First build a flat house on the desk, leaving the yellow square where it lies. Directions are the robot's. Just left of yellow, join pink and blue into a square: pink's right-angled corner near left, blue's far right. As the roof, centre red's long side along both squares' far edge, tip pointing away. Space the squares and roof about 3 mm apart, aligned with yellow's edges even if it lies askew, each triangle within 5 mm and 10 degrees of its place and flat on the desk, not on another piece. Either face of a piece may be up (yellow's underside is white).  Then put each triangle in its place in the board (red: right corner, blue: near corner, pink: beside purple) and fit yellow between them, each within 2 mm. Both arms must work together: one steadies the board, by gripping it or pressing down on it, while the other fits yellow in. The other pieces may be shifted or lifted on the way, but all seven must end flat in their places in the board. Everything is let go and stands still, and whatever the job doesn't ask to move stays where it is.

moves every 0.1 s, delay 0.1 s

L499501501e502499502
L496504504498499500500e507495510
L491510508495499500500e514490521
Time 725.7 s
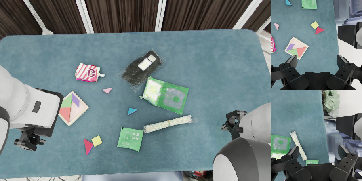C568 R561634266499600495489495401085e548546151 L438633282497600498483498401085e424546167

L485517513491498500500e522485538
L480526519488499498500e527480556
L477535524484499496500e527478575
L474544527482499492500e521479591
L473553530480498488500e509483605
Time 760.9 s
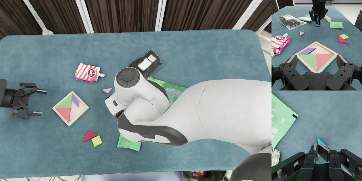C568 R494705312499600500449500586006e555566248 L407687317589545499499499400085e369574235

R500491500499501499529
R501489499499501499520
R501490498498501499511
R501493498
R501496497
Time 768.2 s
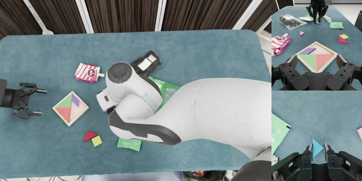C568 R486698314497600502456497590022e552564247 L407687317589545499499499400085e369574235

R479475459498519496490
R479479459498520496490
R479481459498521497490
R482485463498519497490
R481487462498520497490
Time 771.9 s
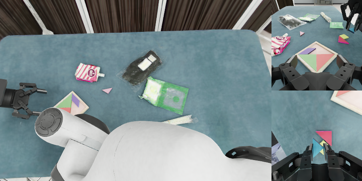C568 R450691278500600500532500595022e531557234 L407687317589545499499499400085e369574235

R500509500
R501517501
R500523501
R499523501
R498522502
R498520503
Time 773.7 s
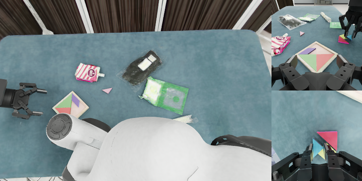C568 R451702277499600499533501594022e528561239 L407687317589545499499499400085e369574235

R496505505
R496503504
R497502503
R498500502
hold
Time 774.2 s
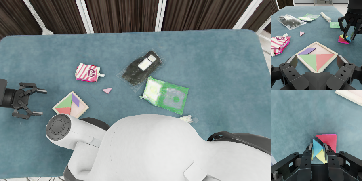C568 R450704278499600500533500595022e527563240 L407687317589545499499499400085e369574235

hold
R502499499
R502499499
R502499499
R502499499
R502499499
R502499499
R502499499
R502499499500500499514
R502499499500500499509
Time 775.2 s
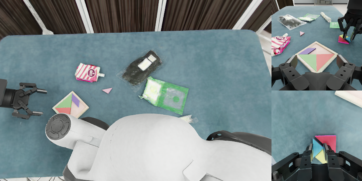C568 R450704278499600500533500595022e527563241 L407687317589545499499499400085e369574235

R502499499500500499509
R502499499
R502499499
R502499500
R502498500
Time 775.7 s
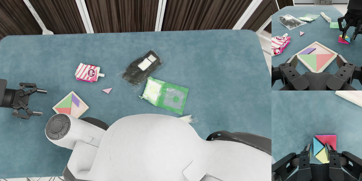C568 R450704278500600500533500595030e527563240 L407687317589545499499499400085e369574235

R501498500
hold
hold
hold
hold
hold
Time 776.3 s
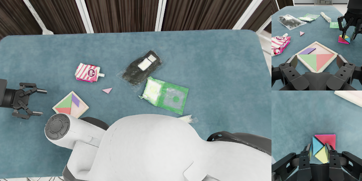C568 R450703278500600500533500595030e527563240 L407687317589545499499499400085e369574235

R500495499
R500490499
R502486505499499500500
R503482510499497501500
R506480522498494501500
R509479533498490501500
R508484531497491501500
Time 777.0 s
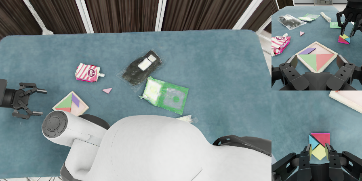C568 R452699282501600502530498595030e529561239 L407687317589545499499499400085e369574235

R507487535497490502500
R505490538496489502500
R504492538496488502500
R503495542496487503505
R502498545495487503505
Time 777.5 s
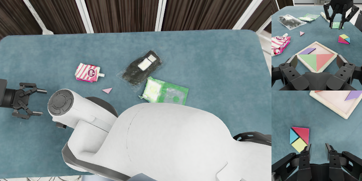C568 R457693295503600504518496598031e533560240 L407687317589545499499499400085e369574235

R501502543495487504500
R501505545495487504500
R501508547495486504500
R500509545495487504500
R500512547495486503500
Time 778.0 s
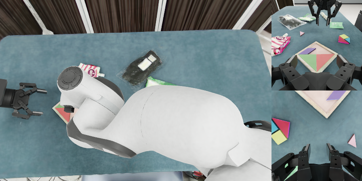C568 R462691311503600503504496600035e536564245 L407687317589545499499499400085e369574235

R501515550496486503500
R501516548496486503500
R502519546497488503500
R502520541498489503500
R501520536498491503500
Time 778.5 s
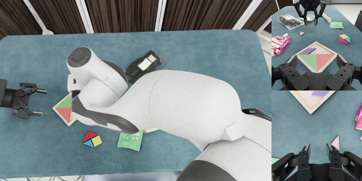C568 R465693325502600501490499599035e538572251 L407687317589545499499499400085e369574235

R500518531498492503500
R500516527498493502500
R499512521499494502500
R499513517499495502500
R499513515499496502500
